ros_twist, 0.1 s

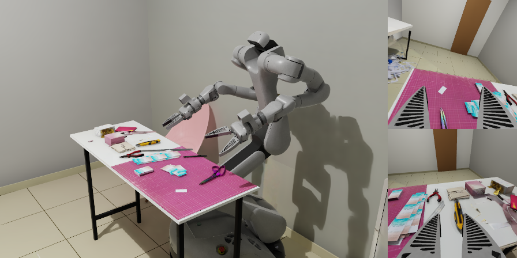R 414 -298 112, 86 6 -50, 7 -100 0, 52. L 353 255 196, 92 -1 -38, 13 -94 33, 119. Camera 982 1679 841, -33 -88 -34, -94 35 0

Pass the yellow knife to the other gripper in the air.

right_twist: {linear: {x: 0.082, y: -0.047, z: -0.098}, angular: {x: 0.02, y: 0.09, z: 0.04}}
right_gripper: {position: 0.052}
left_twist: {linear: {x: 0.000, y: 0.000, z: 0.000}, angular: {x: 0.00, y: 0.00, z: 0.00}}
left_gripper: {position: 0.119}
